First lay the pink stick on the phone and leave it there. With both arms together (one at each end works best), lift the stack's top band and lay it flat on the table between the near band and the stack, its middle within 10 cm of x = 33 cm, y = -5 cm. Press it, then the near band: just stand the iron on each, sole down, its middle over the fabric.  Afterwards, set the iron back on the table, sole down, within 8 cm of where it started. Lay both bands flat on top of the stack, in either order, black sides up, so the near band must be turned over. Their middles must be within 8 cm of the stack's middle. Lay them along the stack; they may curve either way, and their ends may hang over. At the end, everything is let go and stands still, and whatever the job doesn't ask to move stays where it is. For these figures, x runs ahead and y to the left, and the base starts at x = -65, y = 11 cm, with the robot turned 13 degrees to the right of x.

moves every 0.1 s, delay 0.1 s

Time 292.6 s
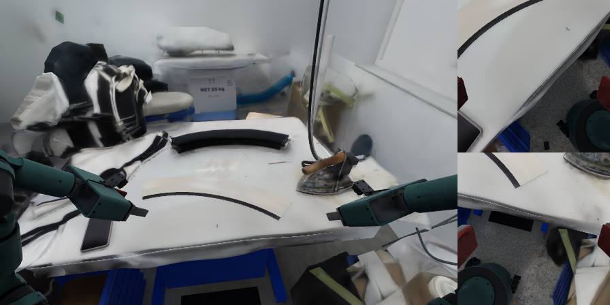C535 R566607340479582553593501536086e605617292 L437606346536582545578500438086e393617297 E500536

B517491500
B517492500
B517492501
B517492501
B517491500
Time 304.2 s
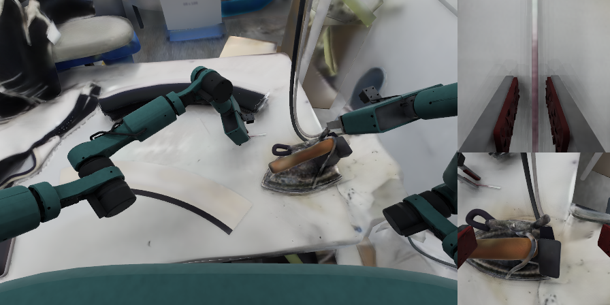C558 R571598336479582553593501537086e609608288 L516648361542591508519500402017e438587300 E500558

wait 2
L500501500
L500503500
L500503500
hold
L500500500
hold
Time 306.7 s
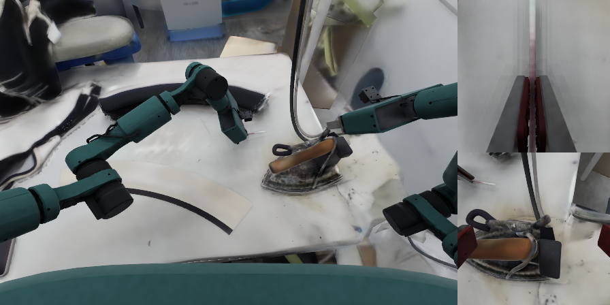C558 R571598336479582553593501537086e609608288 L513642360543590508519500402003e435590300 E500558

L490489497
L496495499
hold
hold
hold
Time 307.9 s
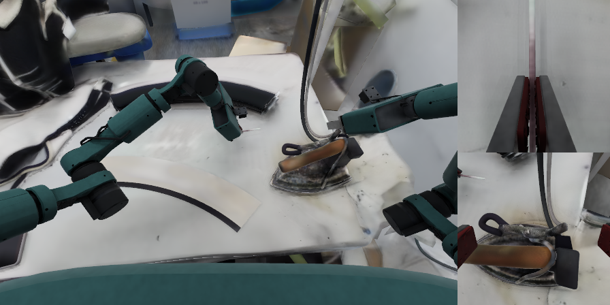C558 R562598339477582553592501538086e601608292 L501638361542590510521501402003e423592300 E500558

B492514520
B492515520
B492515520
B492515520
B492514520
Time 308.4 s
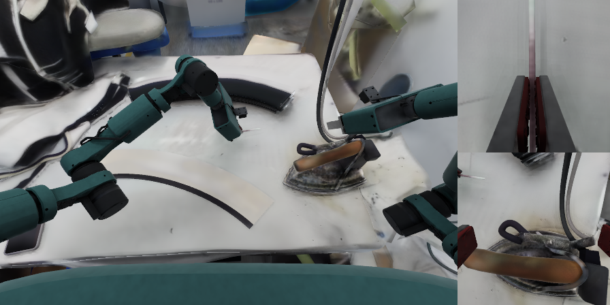C558 R566599337478582553593501537086e605609289 L506639359542590509520501402003e427593300 E500558

B491514520
B492514520
B492514520
B492515520
B492514520
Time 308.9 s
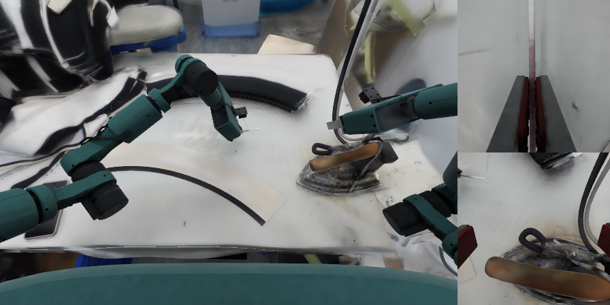C557 R563600337478582553593501537086e602610290 L503640360542590509519501402003e424594302 E500558

B492515520
B494511515
B496507509
hold
hold
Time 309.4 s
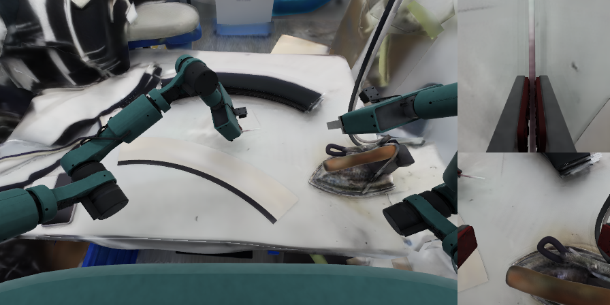C558 R566598336478582553593501537086e605608288 L505638359542590509520501402003e426592299 E500558

hold
hold
L491499497500498500499
L483499493500496500499
L464502486500492500499
L449502481500488500499
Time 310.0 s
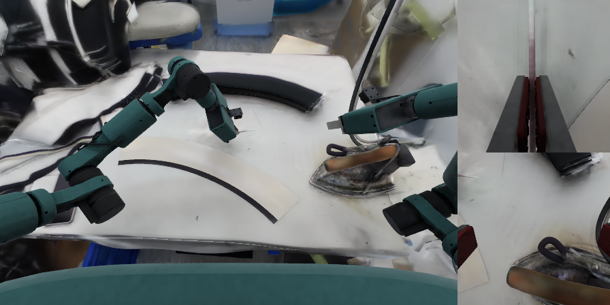C558 R566598336478582553593501537086e605608288 L498636356542590512526500403003e420599296 E500558

L441504478499486501499
L441503477500486501499
L440503476500487500499
L440503476500487500499
L440502477499486501499
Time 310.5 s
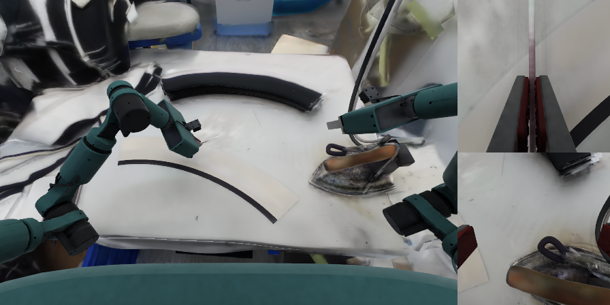C558 R566598336478582553593501537086e605608289 L469637345538590521547501412003e402615285 E500558

L440502477499486501499
L440502477500486500499
L441502476500486500499
L441501476500486500499
L440501476500486500499
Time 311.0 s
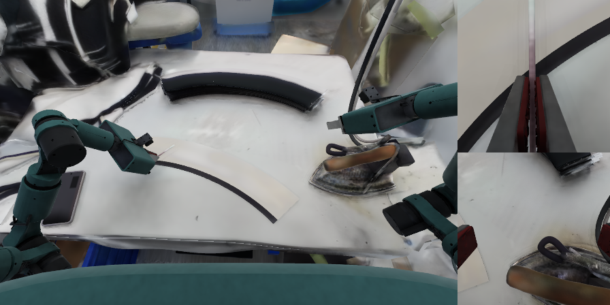C558 R566598336478582553593501537086e605608289 L438637333532590530569500427003e386624268 E500558

L440502476499486501499
L441501476499486501499
L441501477500486500499
L441501476500486500499
L441501476499486500499
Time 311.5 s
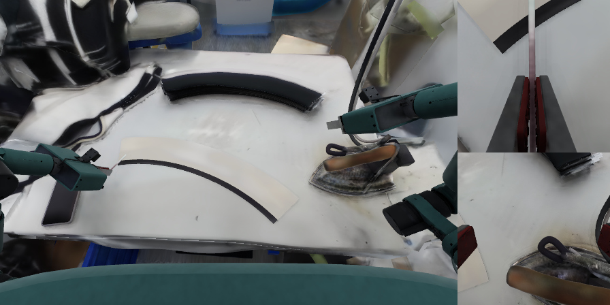C558 R566598336478582553593501537086e605608289 L406636321522590538586501449003e372627249 E500558

L441501476499486500499
L446504478500487501499
L452507480500488501499
L473515488499493500499
L492522496
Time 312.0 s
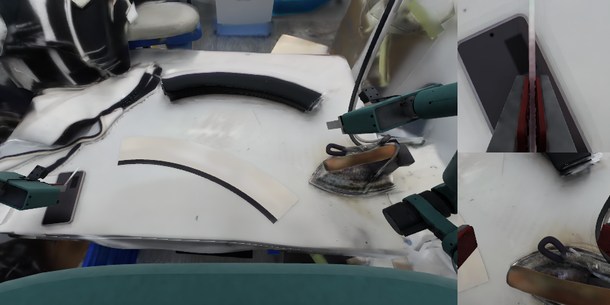C558 R566598336478582553593501537086e605608289 L378638310512590541595501469003e367626230 E500558

L499516498
L500508498
L500502500
hold
hold
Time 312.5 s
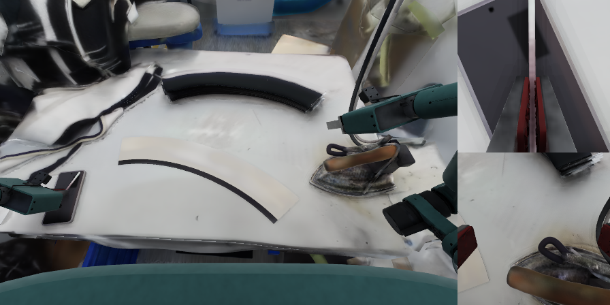C558 R566598336478582553593501537086e605608289 L377644310512590541595501470003e368627224 E500558

hold
L500500500500500500517
L500500500500500500517
L500500500500500500508
hold
hold
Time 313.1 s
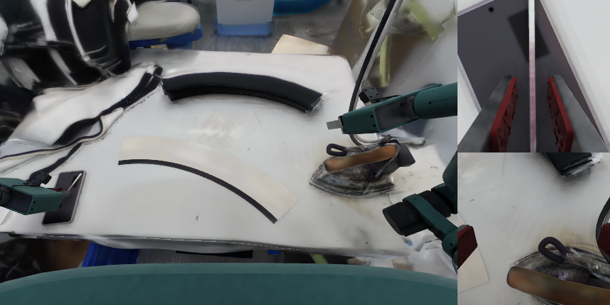C558 R566598336478582553593501537086e605608289 L377644310512590541595501470019e368627225 E500558

hold
R500500502500502500500 L500494500
R500502505500504500500 L500488500
R501505510501507499500 L511481514502497500500
R502506515502510499500 L522477527503494500500
R502509520502514500492 L532476539504492500509
R502511524503517500492 L538478546505491500509
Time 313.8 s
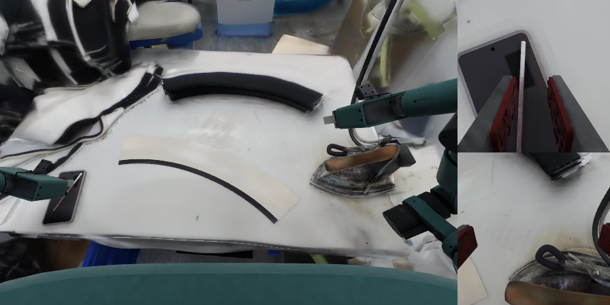C558 R566600343488581558598499522082e604608288 L385635319509589544598501479024e370626241 E500558

R503511526503518499492 L540478549506490501508
R503511526503518499494 L539478548505490501505
R503512526503518499493 L539479549505490500508
R503512526503518499495 L538481550505489500506
R502511526503518499493e480500501 L536484551505490500505
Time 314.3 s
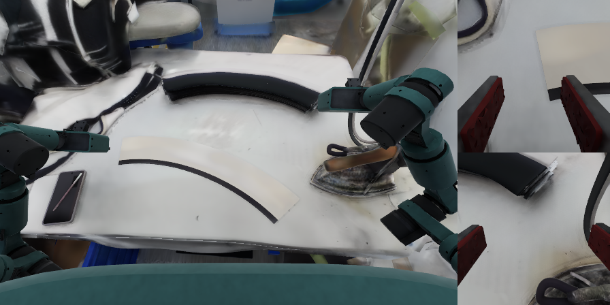C558 R568606355508578563599498490071e601608288 L404626342500586552600502497037e383624266 E500558

R502511526503518499494e477499502 L534486553505491500500
R501512525503518499493 L531489555504491500500
R502511525503518499495 L530491556504491500500
R502511526502518499493 L529493557504491500505
R502511526502518499494 L528494558504491500505
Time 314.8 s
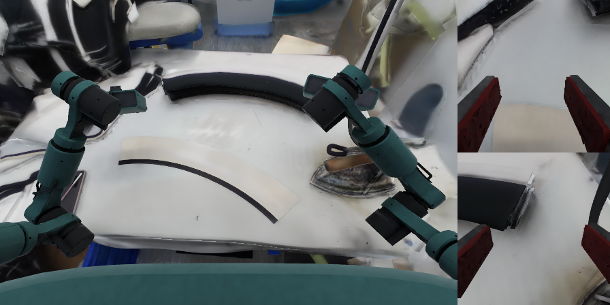C558 R569615369531574560590498456061e590609289 L420624371490582556599502515042e400616285 E500558

R502510526503517499493 L527494559504491500500
R502509525503517499495e472486507 L527493559505492500500
R502508521503515499495e473486505 L527494556504492500500
R500507517502512499500 L526493554504492500500
R500504511501508500500 L519493540503494500505
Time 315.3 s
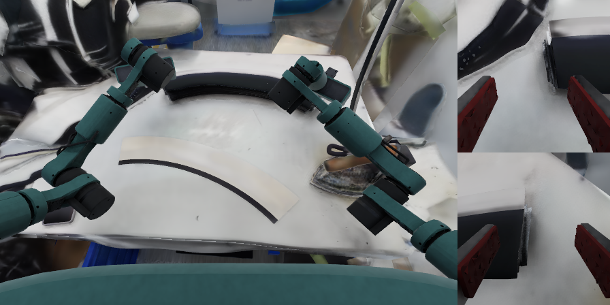C558 R570620381549570551573499431052e579602294 L434623401480578559595501532045e414599299 E500558

R500502507501504500500 L513493526502496500505
R500501503 L506496512
L502496504
L500499500
hold
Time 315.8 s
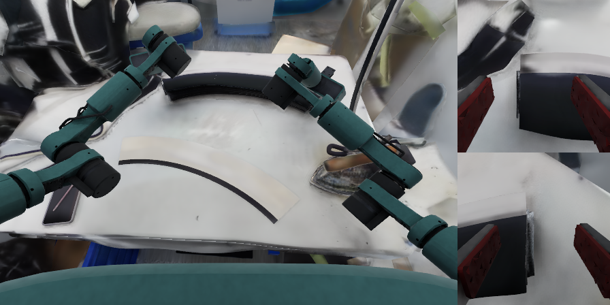C558 R571621384552570549568499427051e575598295 L439621411477576560593499536050e421586305 E500558

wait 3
R499503502500500500494 L498504502
R498507505500500500494 L496507503
R497515509500499500486 L493515505500500501485
R496521512500498500488 L489523507500499501485
R499521508500499500491 L492522505500499500489
R501518504500499500494 L497518503500500500494
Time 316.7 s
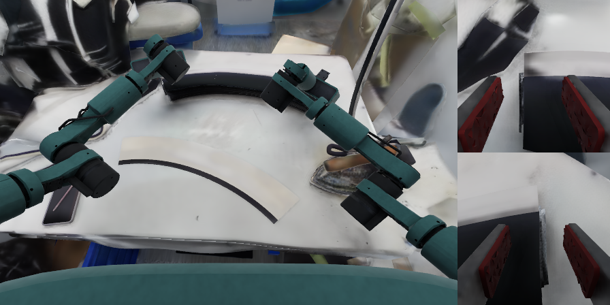C558 R569628388552570550569500428034e574598295 L436628413476576560593500537036e420587305 E500558

R502511501 L499511502
R501505500 L500505501
R500502500500500500468e495502497 L500502500500500500467
R500501500500500500468e495501497 L500500500500500500468
R499501499500500500483 L500500500500500500482
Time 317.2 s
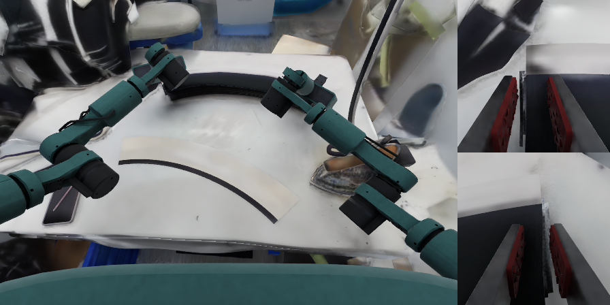C558 R570632388551570550570500429012e574600294 L435633414476576560593500537013e420587304 E500558

R500500500500500500492 L500500500500500500493
R500500500500500500492 L500500500500500500493
R500500500500500500492 L500500500500500500493
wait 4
R500493499 L499493499
R500486497 L497486498
R497475492 L494475494
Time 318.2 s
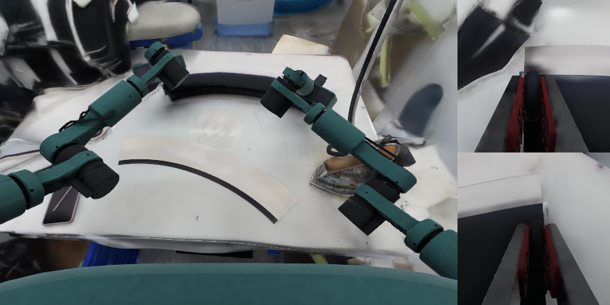C558 R569631388551570550570500429008e573600293 L435631413476576560593500536008e419588304 E500558

R493467488 L491467491
R480478469500502500492 L480479477500502500493
R468492450500504500492 L470494463500503500493
R462501441500504500492 L464505456499503500493
R461502440500503500492e468518468 L462506455499503500493
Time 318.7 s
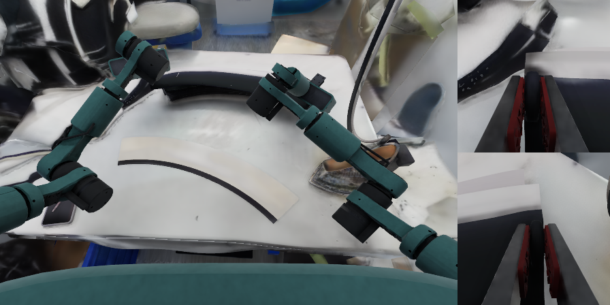C558 R560621372553570548567500426008e568602289 L426620402479576561594500533008e411599299 E500558

R461504440499503500492e466515465 L463507455500503500493
R460504440499503501492 L464508455500502500493
R468516453500502500492 L471520464499502500493
R477529465 L479532473
R487544479500501500492 L487546484
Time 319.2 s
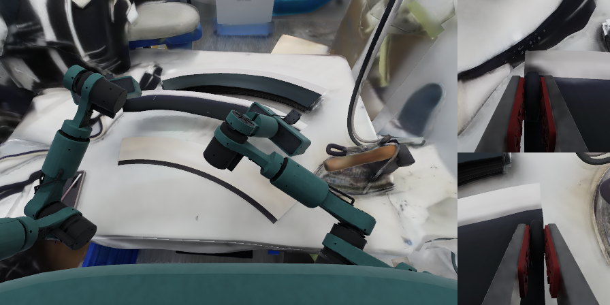C558 R540625344555570546564500423008e554609273 L408626381482576562596500528008e398617284 E500558

R493554489 L493556491
R498545495 L497546494
R499531497 L499532496
R499517499 L500518499
R499510500 L500511499
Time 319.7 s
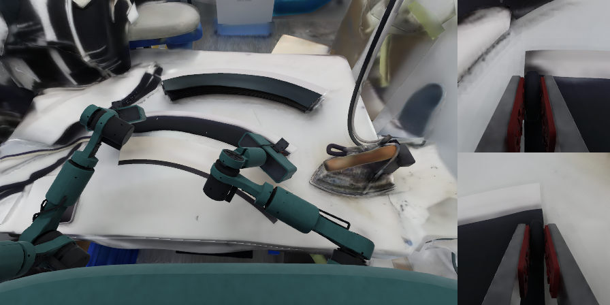C558 R538646339555570545563500422008e554615264 L406646377482576562596500528008e395626272 E500558

R499505500 L500505500
hold
hold
hold
hold
R500500500500500500514 L500500500500501500515
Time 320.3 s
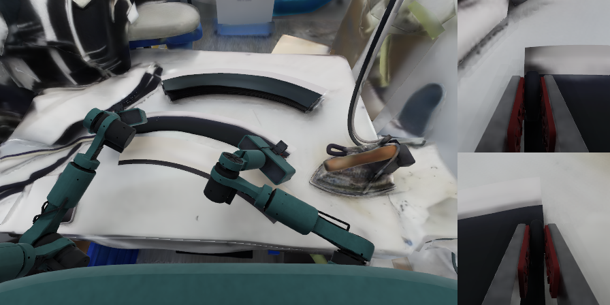C558 R538648339556570545563500422008e554615263 L406648377482576562596500528008e395626271 E500558

R500500500500500500514 L500500500500501500515
R500500500500500500507 L500500500500500500507
hold
hold
hold
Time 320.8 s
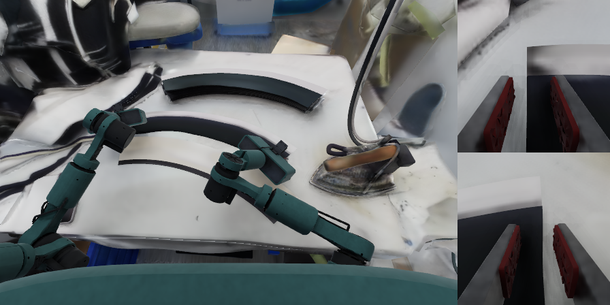C558 R538648339556570545563500422021e555616263 L406648377482576562596501528022e394626271 E500558

R500493500 L500495499
R500486500 L500490497
R507470493503500511508 L501481495501500500514
R514456485505500522508 L502474494502500500514
R520453480507501529513 L501479496501500500509
R521453478508501532510 L501486497
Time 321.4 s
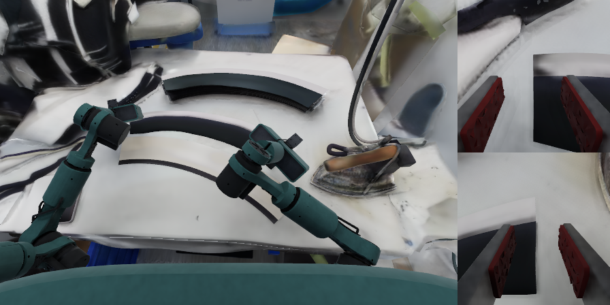C558 R542630334534579551560523423035e559620260 L406639375482575563596500528039e395626272 E500558

R524461479508501532512 L501493498
R525470481508501533508 L500498500
R527482483508500532509
R528491485508500531506e507514464
R522496489505501523505e502509470
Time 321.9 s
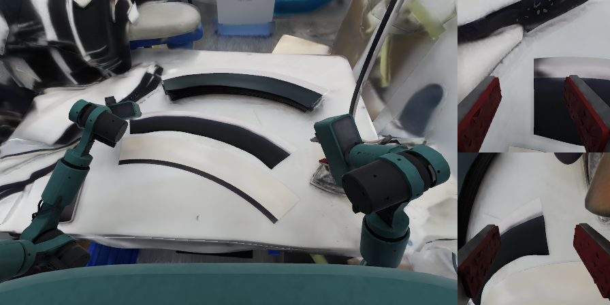C558 R554617325491578561536560429051e565626251 L406638375482575563596500528040e395625273 E500558

R514498492503501515500
R506499496502500507500
R502500499
hold
hold
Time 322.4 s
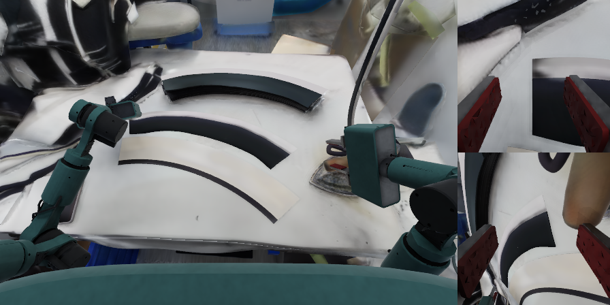C558 R560616322477573565523569431055e568629244 L406638375482575563596500528040e395625273 E500558

R502499500e509503503
R508496499502500500500e531508510
R515495497e555511515
R519498492e567508518
R518501490499499499500e564503514
R513502492e543499510
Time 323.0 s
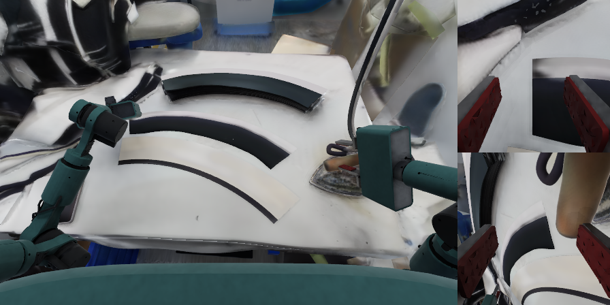C558 R565615320476572566522570432055e587632249 L406638375482575563596500528040e395625273 E500558

R507500497e517499504
hold
hold
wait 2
R507502501
R514503501500500499500
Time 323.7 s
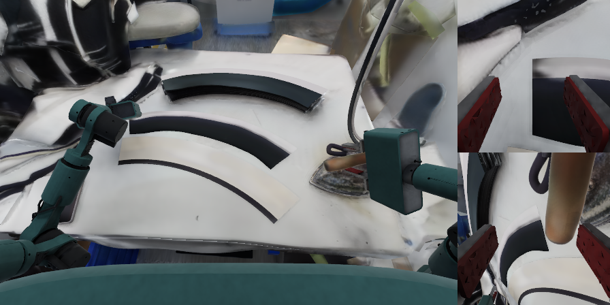C558 R568615319477572565523569432055e598632250 L406638375482575563596500528040e395625273 E500558

R529506503
R540509505
R540511508499500500493
R535513509499500499493
R522516514500500500495
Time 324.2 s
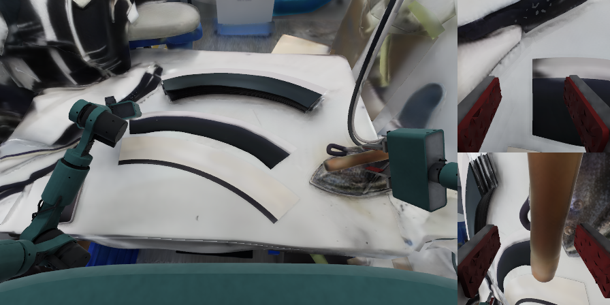C558 R584619321477573565525569432050e607633244 L406638375482575563596500528040e395625273 E500558

R511518517
R505514513
R503509508
R502504504500500500460
R501501501500500500460
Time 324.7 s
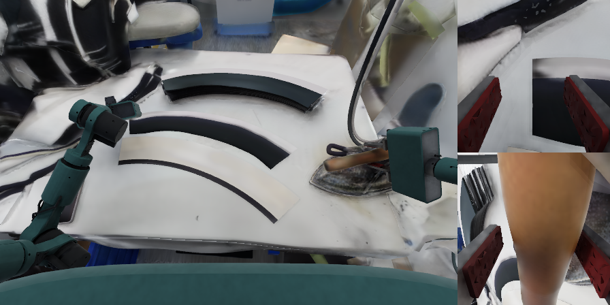C558 R589626328477573564525569432040e610634239 L406638375482575563596500528040e395625273 E500558

R500500500500500500466
R500500500500500500467
R500500500500500500467
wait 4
R498494500
R497489501
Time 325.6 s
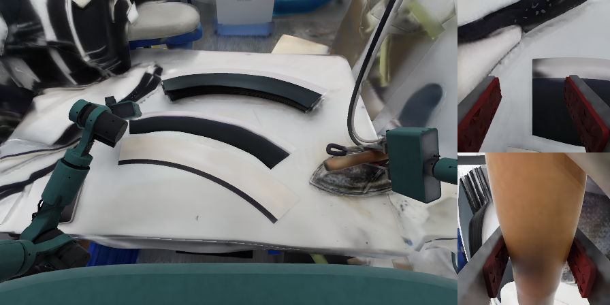C558 R589626327477573564524568431033e609634240 L406638375482575563596500528040e395625273 E500558

R491480501500502499490
R484472500501505500490
R465479494502516500490
R449490488502526500490
R440495487501528501490
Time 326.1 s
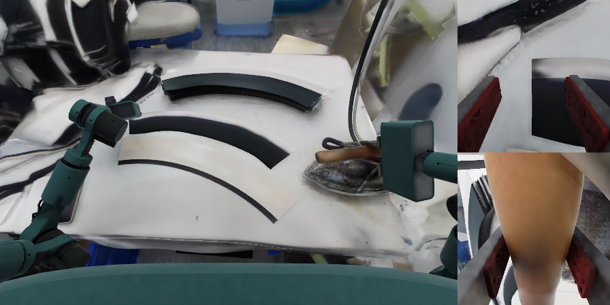C558 R580617325490575566512567426033e601629251 L406635375481575563596500528040e396623273 E500558

R442495492501529500490
R445495504501522499490
R446496514501514499490
R450498527501510500490
R451499536501506500490
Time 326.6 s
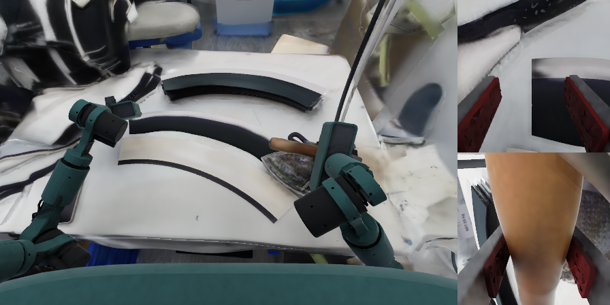C558 R550616327518574564482567428033e571623257 L406635375481575563596500528040e396623273 E500558

R453499541501505500490
R454499542501505500490
R459502538501504500490
R464505533501504500490
R479511519
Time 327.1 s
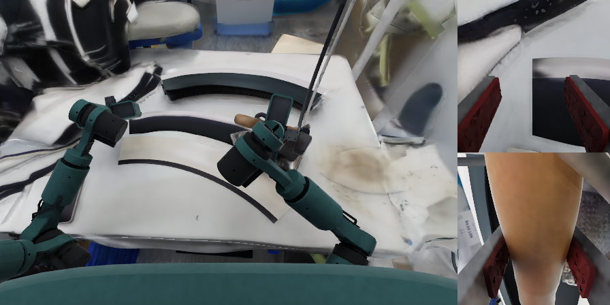C558 R527619347525574562475567430033e556612266 L406635375481575563596500528040e396623273 E500558

R491514508
R498512502
R500507501
R500505501
R500504501
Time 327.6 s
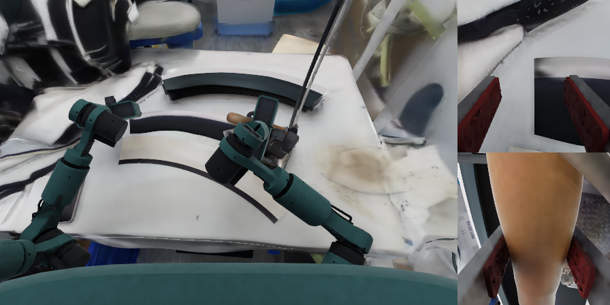C558 R523623350525573563474568432033e554611267 L406635375481575563596500528040e396623273 E500558

hold
hold
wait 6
R499494499
R498489498
R494480493500497500490
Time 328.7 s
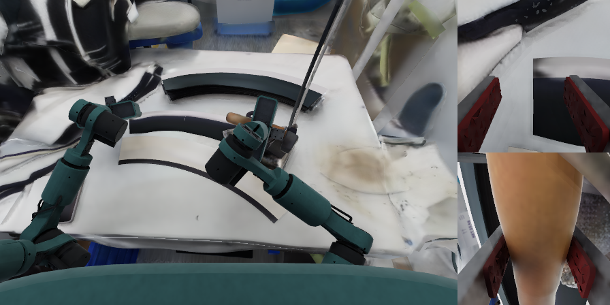C558 R523623350525573563474568432033e554611266 L406635375481575563596500528040e396623273 E500558

R490473488500495500490
R478479477501484500490
R468488468502472500490
R471497468501469501490
R476500473501469501490
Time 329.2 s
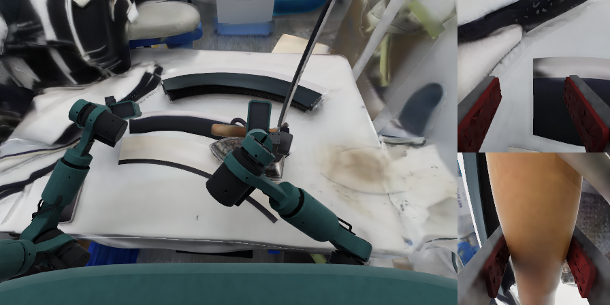C558 R513616339505574567496567426033e554613262 L406635375481575563596500528040e396623273 E500558

R481506478500473500490
R483509482500478500490
R490513489501489501490
R496516495
R499513499
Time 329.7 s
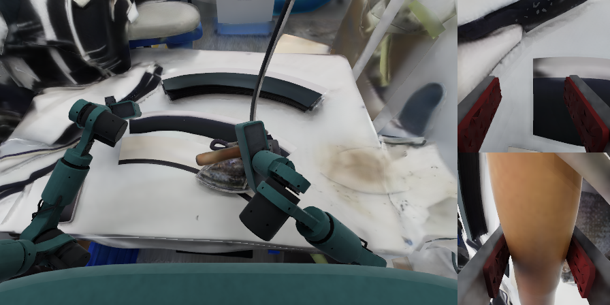C558 R505622330480574564523567430033e563620257 L406635375481575563596500528040e396623273 E500558

R500507501
R500505500
R500504500
hold
hold
